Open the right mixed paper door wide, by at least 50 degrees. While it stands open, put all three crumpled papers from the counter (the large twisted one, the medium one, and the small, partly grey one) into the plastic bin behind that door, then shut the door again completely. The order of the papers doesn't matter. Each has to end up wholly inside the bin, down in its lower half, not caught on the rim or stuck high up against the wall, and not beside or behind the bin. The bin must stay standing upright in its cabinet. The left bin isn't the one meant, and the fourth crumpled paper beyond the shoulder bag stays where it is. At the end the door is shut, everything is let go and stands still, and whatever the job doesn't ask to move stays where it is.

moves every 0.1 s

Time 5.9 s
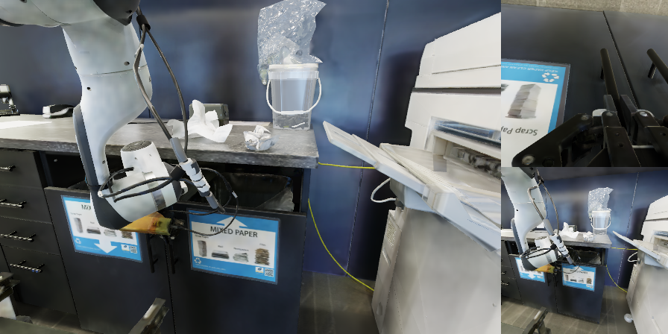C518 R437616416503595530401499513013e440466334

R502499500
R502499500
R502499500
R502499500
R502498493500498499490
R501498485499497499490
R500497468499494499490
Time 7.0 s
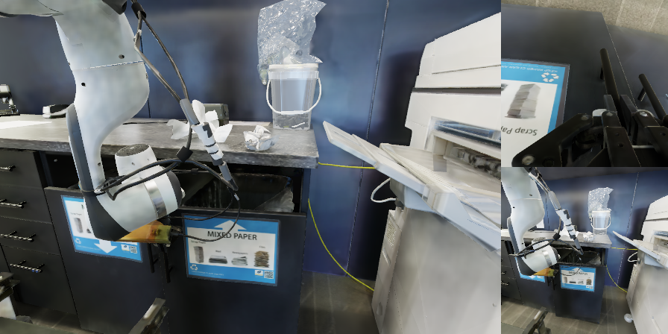C518 R436616404499596530400499501013e438462334

R506495422496489499490
R509495422495490499490
R511495423495490499490
R512495433495492498490
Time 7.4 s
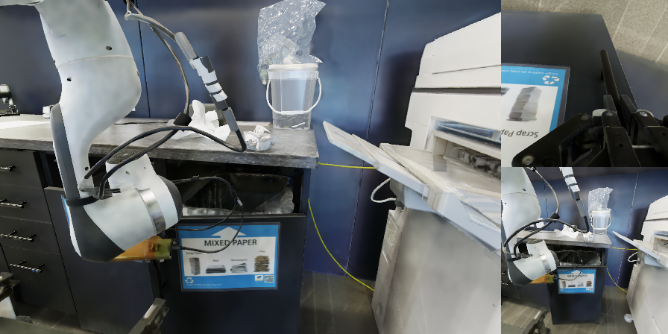C518 R437616389496596528401499490013e434460333

R512495443496494498490
R509495459497497498534
R507495472498499499533e496490498
R505494482498500499533e498491498
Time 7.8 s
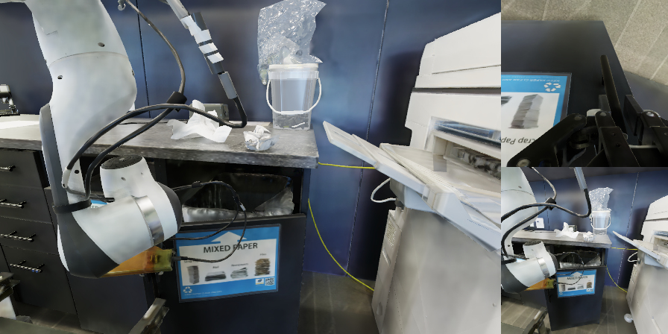C518 R439617377496597524401500484022e432459333

R503492491500501499524
R502491495500501500515
R502491496501501500507
R501490497
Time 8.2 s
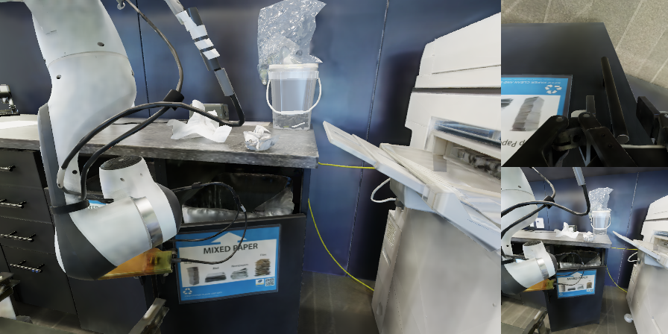C518 R440617375496597524401500484046e432458333

R501491498
R501493499
R501496500
R500498500
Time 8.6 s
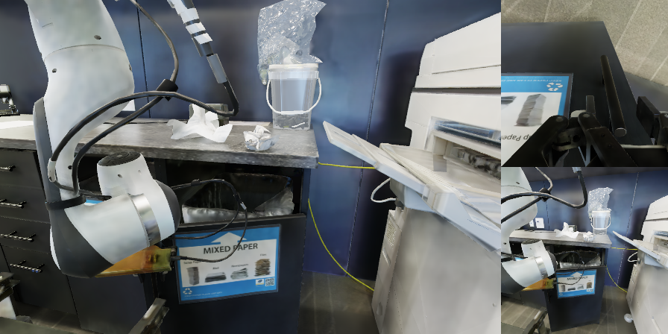C518 R440615374496597524401500485046e431456332

hold
hold
R500491500
R501480499
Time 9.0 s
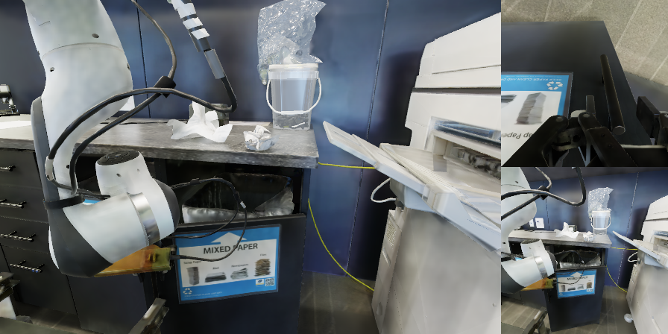C518 R440614374496597525401500484046e431455332

R502458497
R501439495e516436480
R501424497499501500474e524420470
R503415499498502500474
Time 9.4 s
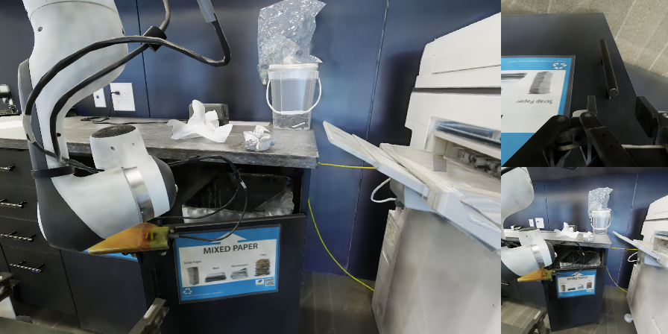C518 R440599376496596527401500485039e433442328

R503417512498503500476
R503421523498503500486
R504438541499502499495
R505454556501502499500
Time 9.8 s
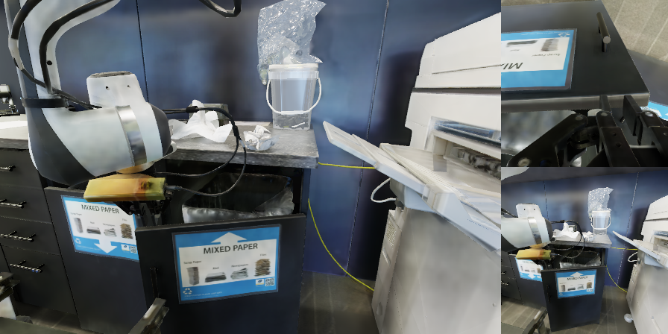C518 R439579382496596527401499488020e442423318

R508484563
R509509567501501499500
R512538552498501499500
R514560537497502500500
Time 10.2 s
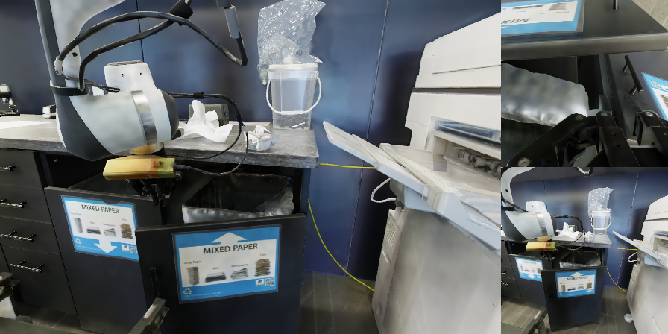C518 R441574397498596529400501490020e449423317

R513562518496502501500
R512555505496502501500
R510536500497501501500
R509519500
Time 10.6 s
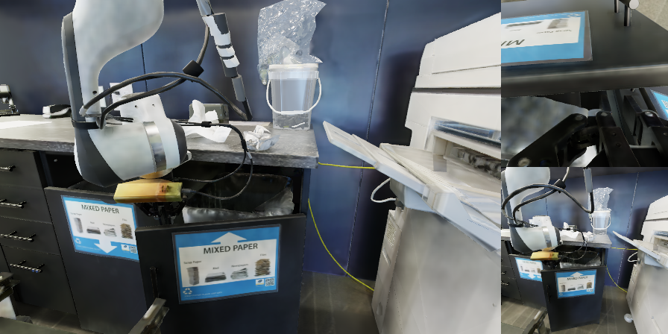C518 R444590396498597523400500492020e451435325

R509509500
R508504499500500500500
R508505494
R507505489499500500500
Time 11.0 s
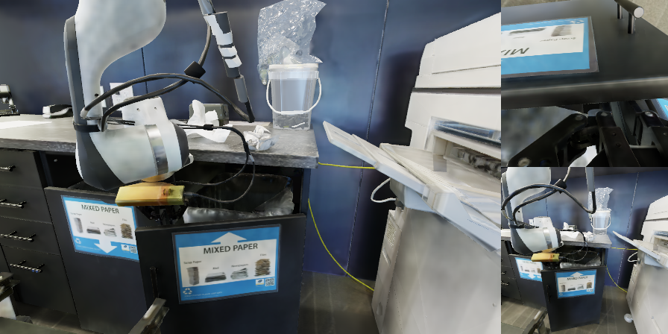C518 R445591395498597522400500492020e452435325

R509504483498499500500
R511504478497499500500
R515503470496498500500
R519502464495498500500
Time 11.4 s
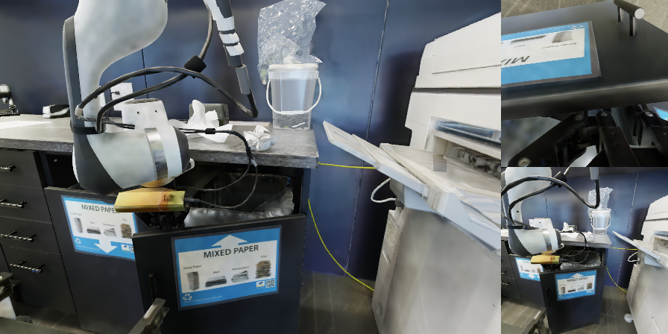C518 R447593388498598519400500492020e453435324

R525500457494498500500
R529499451494497500500
R534498446493497499500
R538497443492497499500
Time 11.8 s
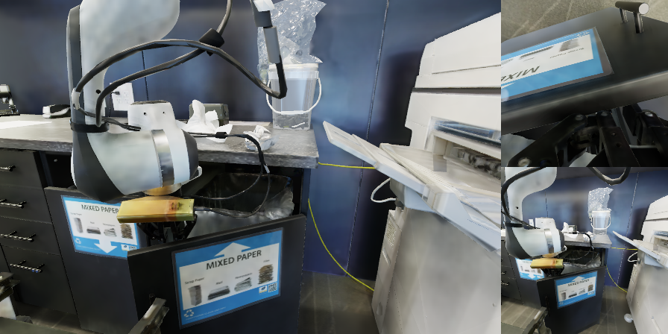C518 R453594376498599513401500490020e457432322

R542496444493497499500
R545495445494497499500
R544495452496497499500
R541495458497497499500
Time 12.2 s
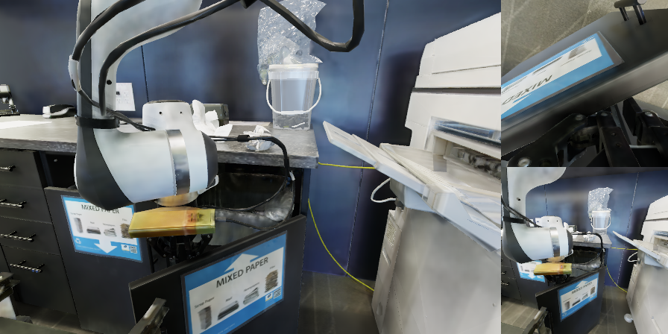C518 R467594358499600506401500487020e465429318

R532495471
R523495481
R513496492
R507496499
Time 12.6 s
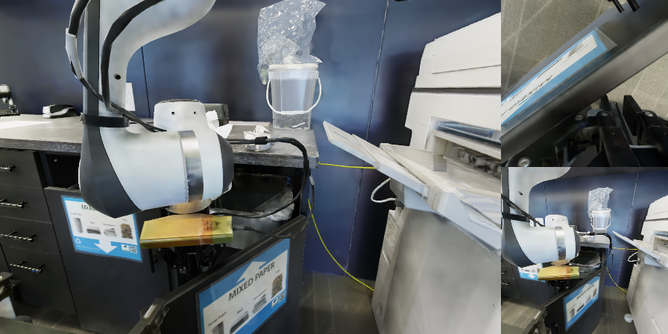C518 R473594351500600504401500486020e468428315

R504496502
R504496504
R504497504
R504497504
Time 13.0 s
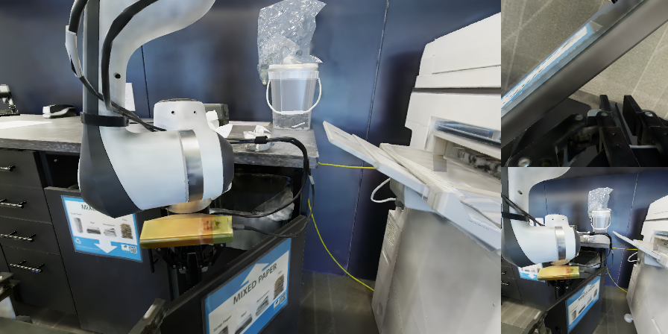C518 R473593351500600504401500485020e469427315

R504497503
R504498503
R503500502
R500501502
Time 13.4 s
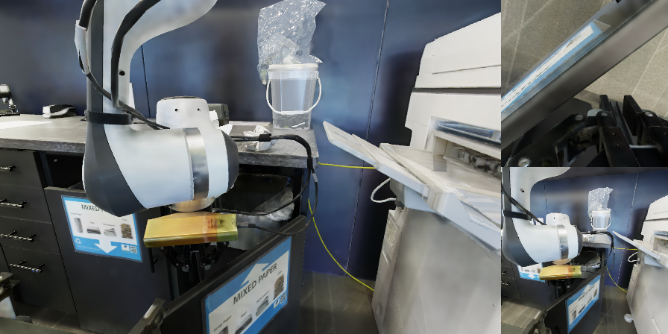C518 R474592351500600505401500485020e469427314

R499502502
R498502502
R498502502
R498502502
R499502502
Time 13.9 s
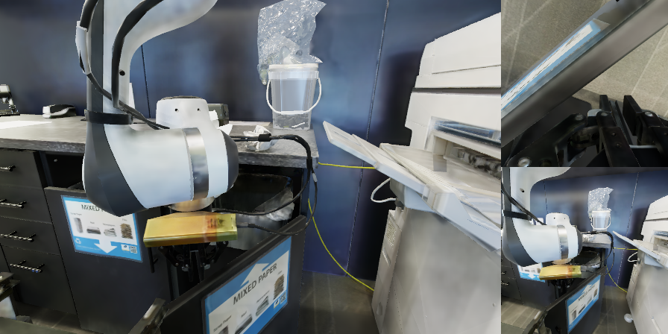C518 R474592352499600505401500485020e470427314

R500502501
R500502500
R500502500
R500502500
